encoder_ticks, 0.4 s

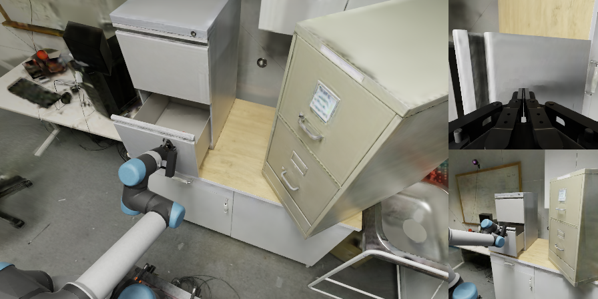R joints -182 -104 128 -168 -84 86, 519 138 286, 81 7 -58, -58 -5 -81, 1. Camera 19 -301 1102, 57 23 -79, 39 -92 1
-28,863,3503,136,1091,3027,1

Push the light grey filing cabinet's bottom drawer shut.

-24,864,3499,137,1088,3029,0
